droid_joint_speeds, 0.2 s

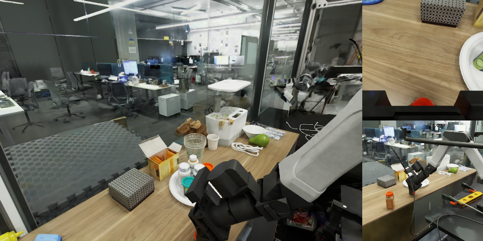R joints 17 128 67 18 0 0, 477 149 23, 69 21 -69, 29 -96 0, 34. Camera 300 416 472, 63 -69 -36, -75 -66 -2

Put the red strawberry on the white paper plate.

[-0.11, -0.35, 0.06, -0.45, -0.03, -0.03, 1.00]
